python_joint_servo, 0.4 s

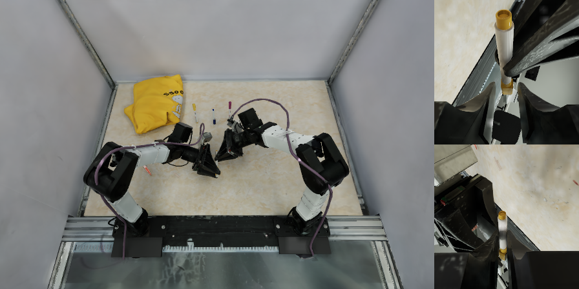R joints 31 99 60 -17 -45 44, 245 2 118, -4 81 -58, -1 -58 -81, 8. L joints -30 96 44 -2 63 -45, 184 11 116, -21 -91 -36, 2 -37 93, 26. Camera -164 -20 961, 48 3 -87, 0 -100 -3
right.servo_j([0.542, 1.731, 1.043, -0.304, -0.785, 0.765])
right.gripper.move(0.008)
left.servo_j([-0.520, 1.677, 0.773, -0.027, 1.093, -0.787])
left.gripper.move(0.026)

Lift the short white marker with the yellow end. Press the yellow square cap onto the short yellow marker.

right.servo_j([0.535, 1.708, 1.059, -0.316, -0.776, 0.775])
right.gripper.move(0.000)
left.servo_j([-0.455, 1.601, 0.760, -0.185, 1.125, -0.680])
left.gripper.move(0.032)
